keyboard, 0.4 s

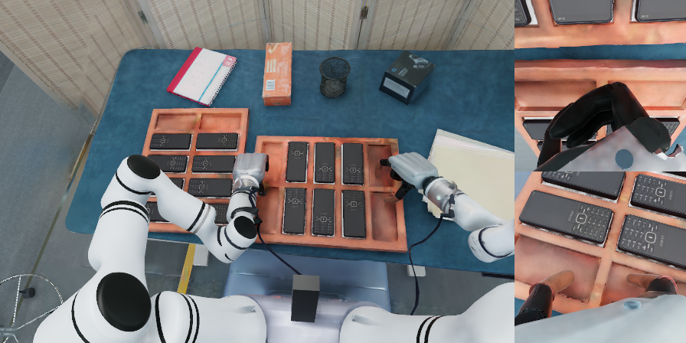R 236 847 354, -55 83 -10, -19 0 98, 64, tips -6 81 134, -13 138 147, -18 83 83, -33 84 73, -48 86 62. L -79 833 382, 33 94 -3, 10 -1 100, 61, tips 11 84 130, 27 135 147, 33 80 94, 46 78 77, 62 74 66. Camera 889, -11 89 44, 99 12 0

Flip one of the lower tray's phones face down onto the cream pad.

R> d6 r30 w8 e3 z9 L> a45 r17 s23 j1 z7
